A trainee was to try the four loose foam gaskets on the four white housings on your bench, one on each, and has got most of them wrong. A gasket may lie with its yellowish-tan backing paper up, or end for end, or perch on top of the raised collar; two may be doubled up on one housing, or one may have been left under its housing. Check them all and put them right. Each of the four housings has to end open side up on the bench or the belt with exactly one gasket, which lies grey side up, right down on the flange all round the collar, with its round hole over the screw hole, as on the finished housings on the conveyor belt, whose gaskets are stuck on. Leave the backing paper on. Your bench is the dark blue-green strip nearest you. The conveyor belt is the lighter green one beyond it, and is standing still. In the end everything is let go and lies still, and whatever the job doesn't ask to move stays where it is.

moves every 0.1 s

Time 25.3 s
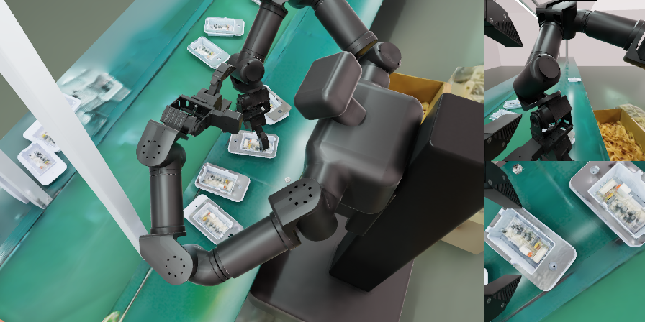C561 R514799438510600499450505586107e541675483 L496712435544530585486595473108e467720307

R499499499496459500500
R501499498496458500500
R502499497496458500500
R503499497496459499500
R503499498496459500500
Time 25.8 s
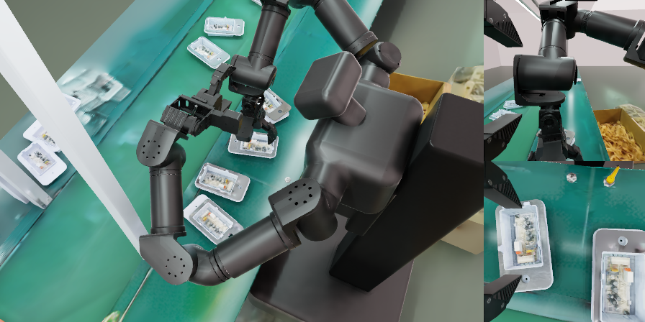C561 R513799437509600499404509525107e542674483 L496712435544530585486595473108e467720307

R504499500496459500500
R506500502497459499500
R504500503497459500500
R504500504497458500500
R504500506499471499500
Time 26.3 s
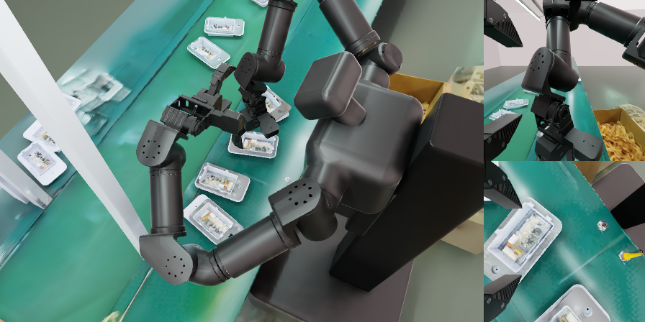C561 R514799436509600498412507452107e545667482 L496712435544530585486595473108e467720307

R502500507500483499500
R502499509500489500500
R503498515500494501500
R504497517500496501500
R504496516500496501500
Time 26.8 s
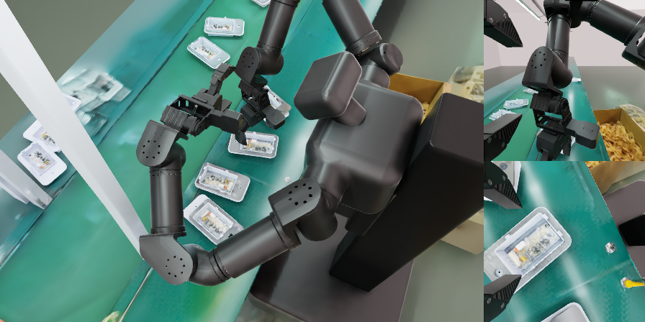C561 R516798442509600499421506438107e548664483 L496712435544530585486595473108e467720307

R503496515501495501500
R503497515501495501500
R503497513500496501500
R503497513
R503497515501500501500
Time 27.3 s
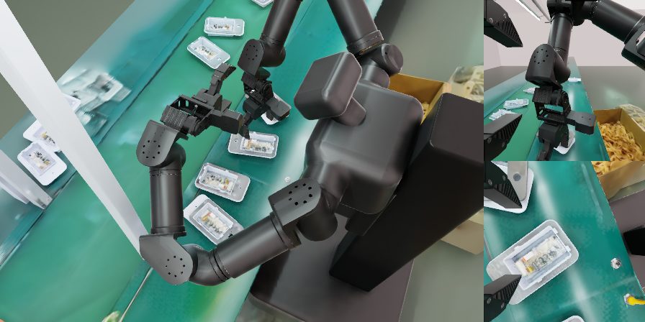C561 R517797449507600500425505434107e552662485 L496712435544530585486595473108e467720307

R503497516
R504497514500500501500
R503498514
R504498515501500501500
R503497515
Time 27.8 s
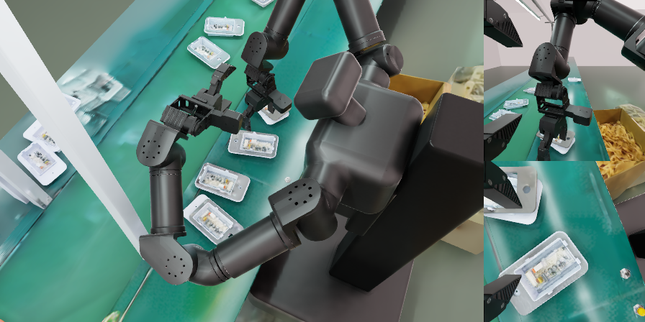C561 R519796456505600501425504434107e557660487 L496712435544530585486595473108e467720307

R504498514500500501500
R503498515500500502500
R504498516
R504498515
R503499515501500501500
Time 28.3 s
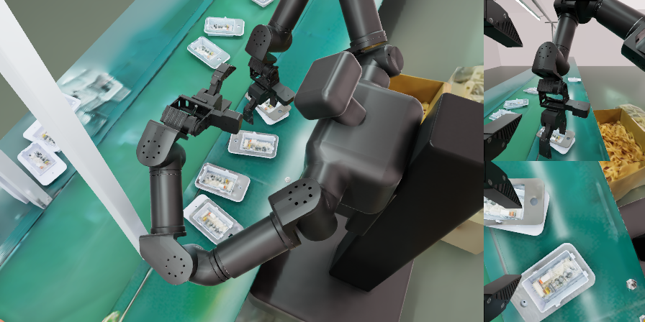C561 R520795463503600501425503434107e562659489 L496712435544530585486595473108e467720307

R503499516
R504499513
R503499514501500501500
R503499514
R504500515501500501500
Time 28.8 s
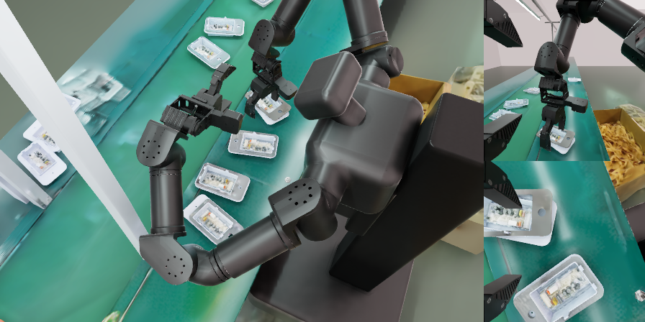C561 R522795470501600502425503433107e566658490 L496712435544530585486595473108e467720307

R503500516
R504500515500500501500
R503499514
R503499512501500501500
R501499510
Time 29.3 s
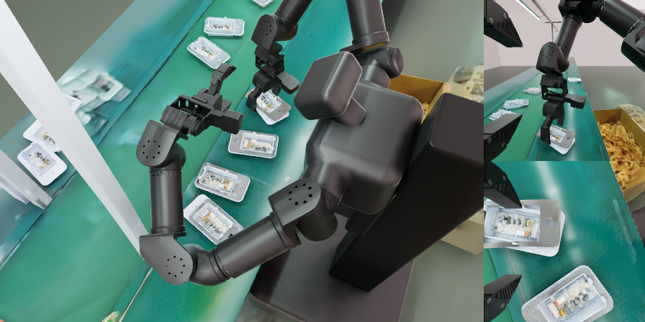C561 R523795476499600503425502433107e569657491 L496712435544530585486595473108e467720307

R502500508
R502500509500500501500
R502500509
R503500508
R502500507
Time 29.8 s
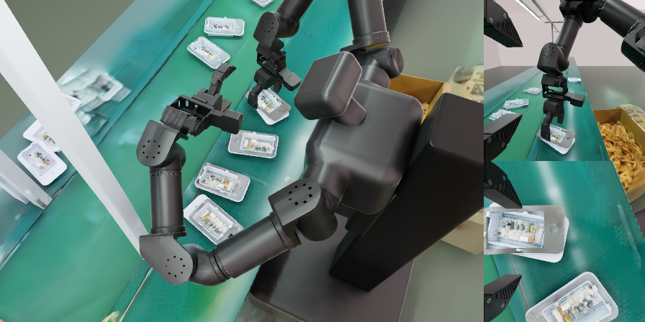C561 R524795480498600503425501433107e571657492 L496712435544530585486595473108e467720307

R502500507
R501500506501500501500
R501500505
R502500504
R502500504
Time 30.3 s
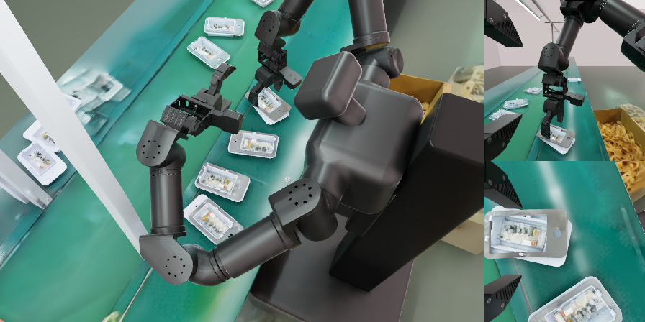C561 R525795482498600504425501434107e571657492 L496712435544530585486595473108e467720307

R502500505
R502500505
R501500505
R501500505
R502500505500500501500
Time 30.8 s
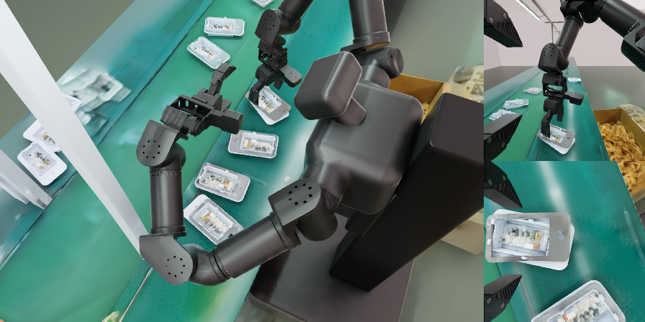C561 R525795484497600504425500434107e572657492 L496712435544530585486595473108e467720307

R502500506
R502500505e499497498
R501500503e497497497
R501499501
hold
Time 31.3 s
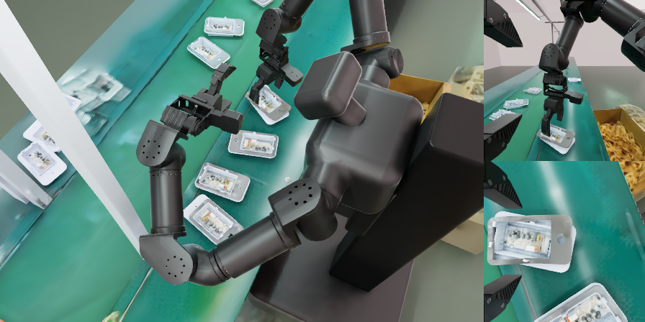C561 R526795486497600504425500434107e572657492 L496712435544530585486595473108e467720307

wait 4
R501504501
R501507501500499500500
R500508501
R499508501
R499507501500499501500
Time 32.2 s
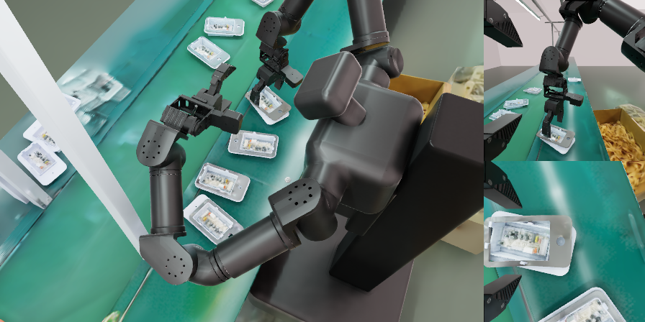C561 R526798486497600504426500433107e571658492 L496712435544530585486595473108e467720307

R499506501
R500506500
R499506501500499500500
R499505501
R499503500
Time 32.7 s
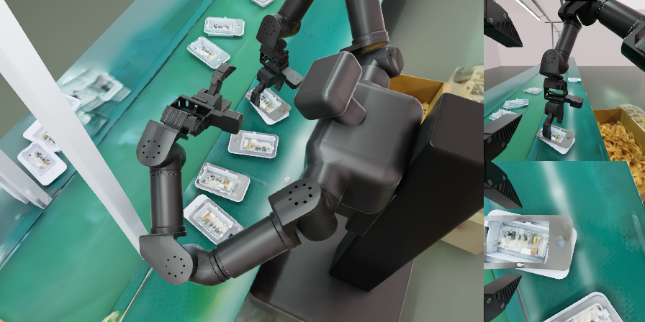C561 R526801486496600504427500432107e569660493 L496712435544530585486595473108e467720307

R499503500
R499504501
R499505501
R499505501
R498505500
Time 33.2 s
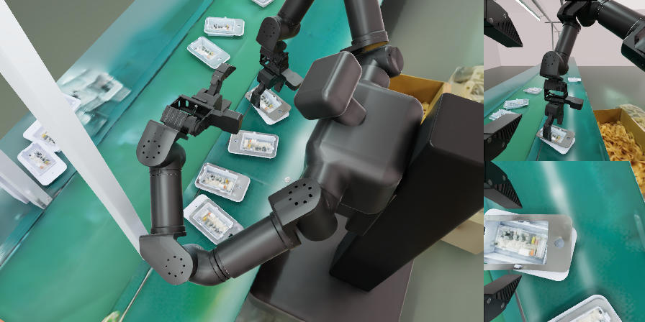C561 R526803487497600504427500431107e569661493 L496712435544530585486595473108e467720307

R498504500
R499503500
R499504501
R499504501
R499502500
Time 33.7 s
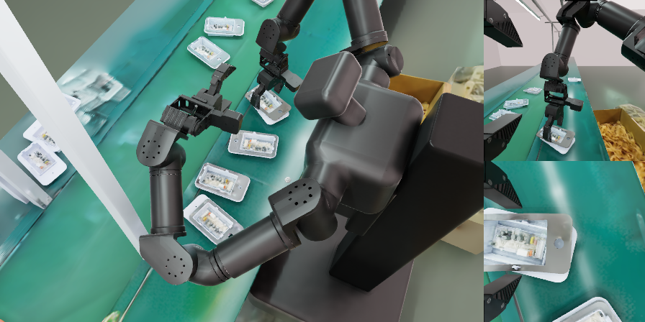C561 R527804487497600504427500431107e568663494 L496712435544530585486595473108e467720307

hold
hold
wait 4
R499500501500500500480
R499500501500500500480
R500500500500500500483
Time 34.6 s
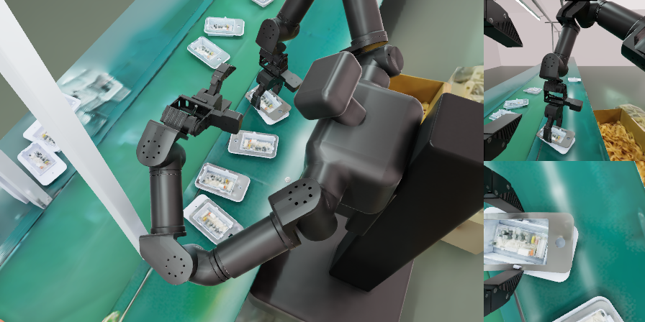C561 R526804487496600504427500432094e568663494 L496712435544530585486595473108e467720307

R500500499500500500492
R500500499500500500495
R500500500500500500495
R500500500500500500495
R501490499500500500505
R501479499
R503475505500506500500
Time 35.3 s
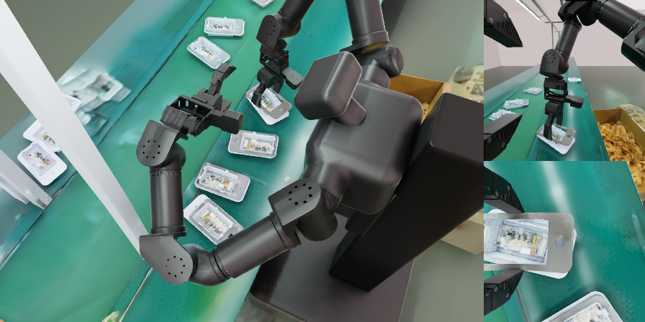C561 R526799486496600504426500433093e570660493 L496712435544530585486595473108e467720307

R506476511500512500500
R506486510500510500500
R503495506501506500500
R503500504500505500500
R503500503500505500500
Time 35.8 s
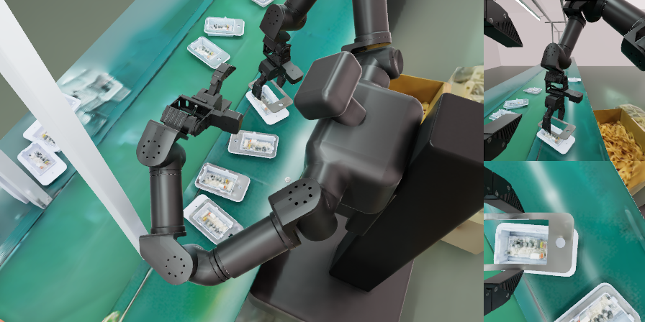C561 R528795490497600504417500444093e576656493 L496712435544530585486595473108e467720307

R503499505500505500500e500497498
R503499504500504500500
R503499505500504499500
R502499503
R501499502
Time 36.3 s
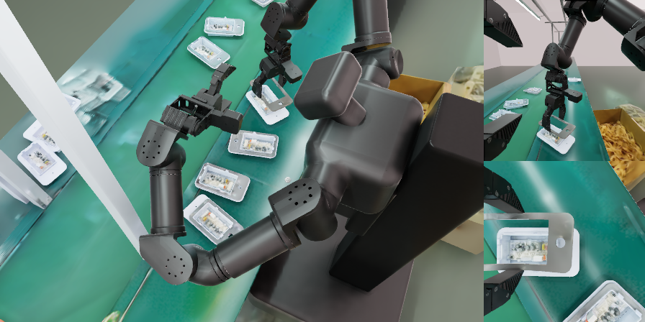C561 R529795491497600504414500449093e576656492 L496712435544530585486595473108e467720307

hold
hold
R498505498
R496509495499500499500
R496509495
R496509496498500499500
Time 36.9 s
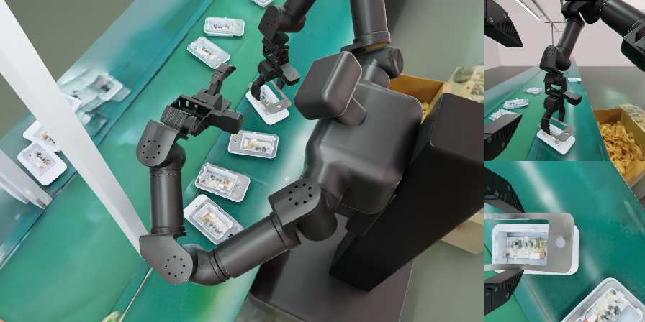C561 R528797490498600503414500449093e573658493 L496712435544530585486595473108e467720307

R496509495498500498500
R497509495
R497507496499500499500
R497506497
R497506497499500499500
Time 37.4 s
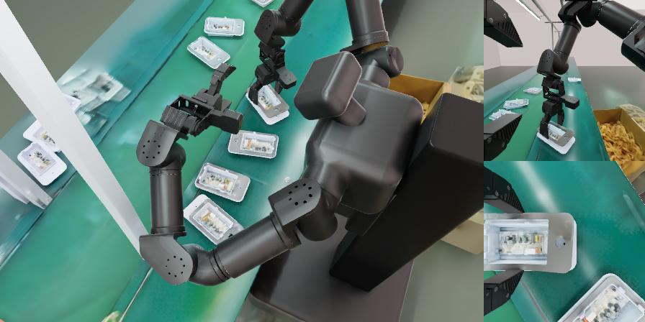C561 R526801487500600500414500449093e570662494 L496712435544530585486595473108e467720307

R498506498
R498506501
R498505501
R499504501
R499504500
